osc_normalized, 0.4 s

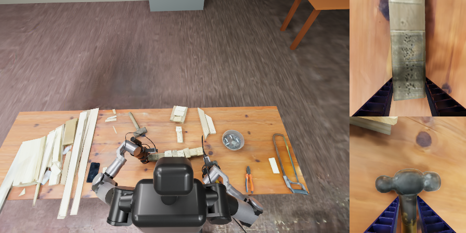R 264 -301 20, 45 -13 -88, 26 -93 27, 34. L 351 185 26, 4 -34 -94, -99 -11 0, 54. Camera -81 -43 1378, 52 1 -86, -1 -100 -2

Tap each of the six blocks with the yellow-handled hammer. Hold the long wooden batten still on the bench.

[-0.013, 0.008, 0.052, 0.005, -0.014, -0.008, -0.05, -0.002, 0.001, 0.053, 0.005, 0.001, -0.005, -0.59]
